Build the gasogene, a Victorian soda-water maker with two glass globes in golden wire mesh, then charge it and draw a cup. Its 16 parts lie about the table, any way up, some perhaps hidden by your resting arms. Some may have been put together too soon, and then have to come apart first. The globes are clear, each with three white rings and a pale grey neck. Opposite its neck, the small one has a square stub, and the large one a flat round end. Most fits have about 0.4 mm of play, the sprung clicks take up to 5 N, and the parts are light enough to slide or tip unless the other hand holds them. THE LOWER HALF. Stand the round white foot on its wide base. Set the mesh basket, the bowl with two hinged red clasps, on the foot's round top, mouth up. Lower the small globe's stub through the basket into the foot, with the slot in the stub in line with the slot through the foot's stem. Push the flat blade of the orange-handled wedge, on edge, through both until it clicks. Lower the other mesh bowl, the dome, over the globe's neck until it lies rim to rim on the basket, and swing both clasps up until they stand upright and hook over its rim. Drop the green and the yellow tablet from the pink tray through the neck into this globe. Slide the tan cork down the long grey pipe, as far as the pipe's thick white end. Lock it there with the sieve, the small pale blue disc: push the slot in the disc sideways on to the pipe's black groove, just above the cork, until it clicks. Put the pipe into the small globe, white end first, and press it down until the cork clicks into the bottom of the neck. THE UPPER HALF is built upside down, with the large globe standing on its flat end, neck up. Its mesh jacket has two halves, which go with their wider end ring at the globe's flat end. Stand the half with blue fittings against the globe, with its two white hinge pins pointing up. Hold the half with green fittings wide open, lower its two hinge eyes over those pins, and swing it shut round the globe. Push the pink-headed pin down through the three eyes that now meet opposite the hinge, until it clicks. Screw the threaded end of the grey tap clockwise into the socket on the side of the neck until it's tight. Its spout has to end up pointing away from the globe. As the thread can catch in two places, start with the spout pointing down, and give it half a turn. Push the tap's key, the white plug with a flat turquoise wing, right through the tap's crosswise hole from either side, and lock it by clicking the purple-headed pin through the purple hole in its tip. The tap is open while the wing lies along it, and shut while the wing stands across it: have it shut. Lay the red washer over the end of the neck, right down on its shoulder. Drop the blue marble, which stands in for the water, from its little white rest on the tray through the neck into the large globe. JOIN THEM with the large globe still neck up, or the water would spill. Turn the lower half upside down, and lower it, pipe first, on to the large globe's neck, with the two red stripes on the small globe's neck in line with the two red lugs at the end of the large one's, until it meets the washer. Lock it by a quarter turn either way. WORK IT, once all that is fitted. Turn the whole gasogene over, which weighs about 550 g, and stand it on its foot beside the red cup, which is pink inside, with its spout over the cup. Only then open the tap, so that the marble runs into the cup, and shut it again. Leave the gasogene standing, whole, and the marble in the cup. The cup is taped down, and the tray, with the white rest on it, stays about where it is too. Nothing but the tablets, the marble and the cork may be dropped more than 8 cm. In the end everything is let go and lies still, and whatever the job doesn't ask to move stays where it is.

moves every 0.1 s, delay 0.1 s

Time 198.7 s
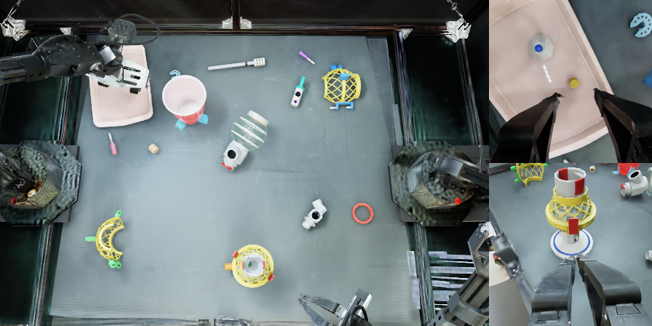C574 R531707242424536554558498582000 L430727364509596526597497476033

L497514500
L497512499
L497512499
L497509498
L496509498
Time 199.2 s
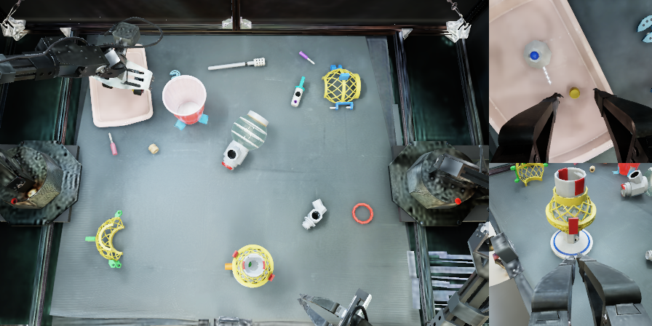C574 R531707242424536554558498582000 L430730365509596526597497476033

L496510498
L496508498
L497506497
L497506497
L496505497
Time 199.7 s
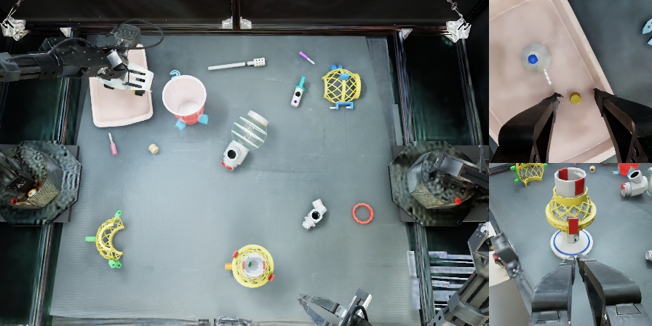C574 R531707242424536554558498582000 L430733366509596526597497477033

L497504497
L496503496
L497502496
L497502496
L497502496
L497502497
L497502497
L498501497
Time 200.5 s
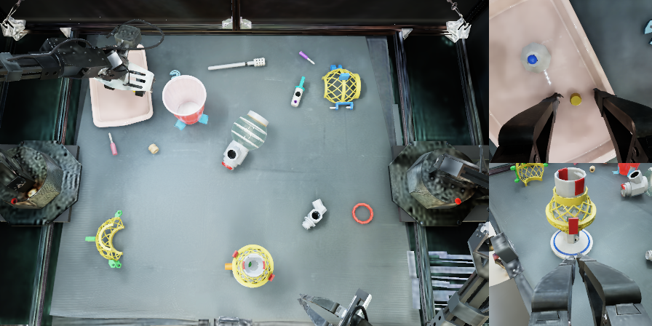C574 R531707242424536554558498582000 L430733366509596526597497477033

L498501497
L498501498
L499501499
hold
L499501499500500501476
L499501499500500501476
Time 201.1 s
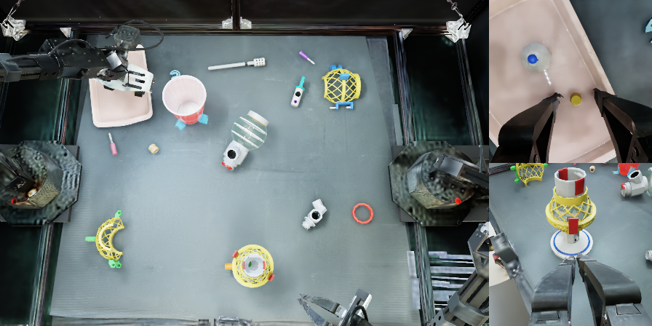C574 R531707242424536554558498582000 L430733365509596526597497477028

L501501499500500500486
L502501499
L502501499
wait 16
L501495500
L501488500
L501479500
L503470502
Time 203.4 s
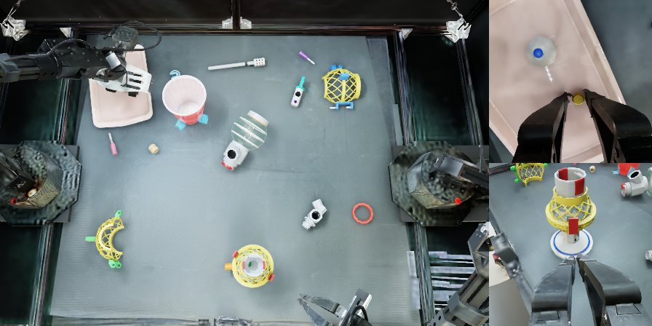C574 R531707242424536554558498582000 L428732363506597524598499478012

L506468505502501498500
L508469507503501498500
L508477507503501498500
L508484507504501497500
L508488507503501497500
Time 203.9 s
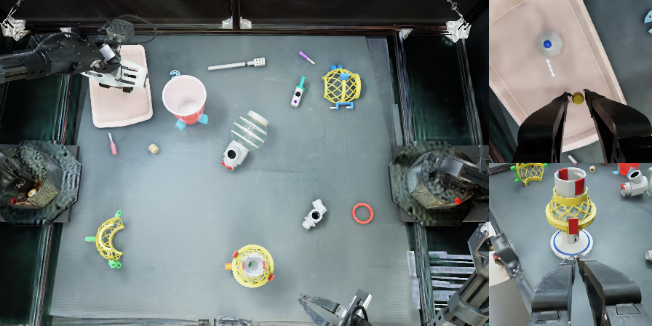C574 R531707242424536554558498582000 L427725363505597523598500479012

L508489507503501497500
L507489507503501497500
L507489508504501497500
L506492506503501498500
L504495504
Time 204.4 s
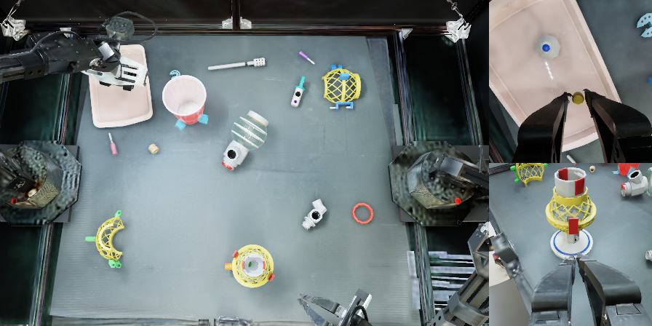C574 R531707242424536554558498582000 L428723364507597525598498478012

L502497502
L501499501
hold
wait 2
L504497494500502500500
L507494489500504500500
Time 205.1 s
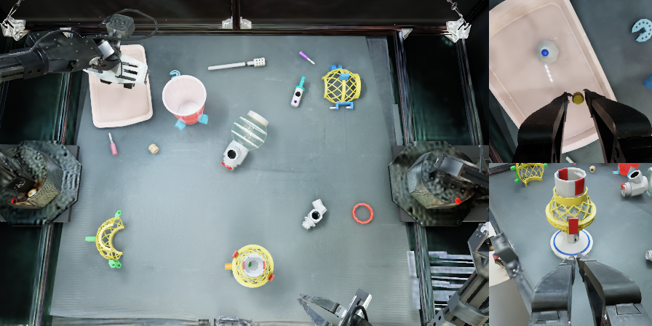C574 R531707242424536554558498582000 L429723365508596526597498477012

L513488480500508500500
L517484473500511500500
L514487477500509500500
L515488475499510500500
L517487473499511500500
